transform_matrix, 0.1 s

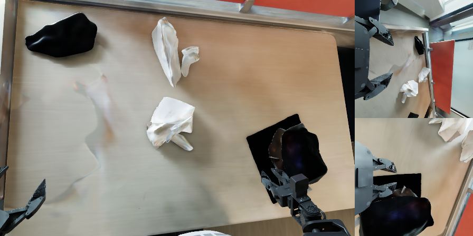R 206 -400 68, 53 -5 -85, 23 -95 20, 37. L 273 434 230, 75 -35 -57, -40 -92 4, 92. Camera 306 194 919, 15 -24 -96, -4 -97 24
right matrix: 0.817 0.226 0.530 0.206 0.298 -0.953 -0.053 -0.400 0.493 0.201 -0.846 0.068; gripper: 0.037
left matrix: 0.533 -0.398 0.747 0.273 -0.199 -0.917 -0.346 0.434 0.822 0.036 -0.568 0.230; gripper: 0.092

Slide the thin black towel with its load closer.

right matrix: 0.818 0.227 0.528 0.206 0.298 -0.953 -0.052 -0.399 0.492 0.200 -0.847 0.063
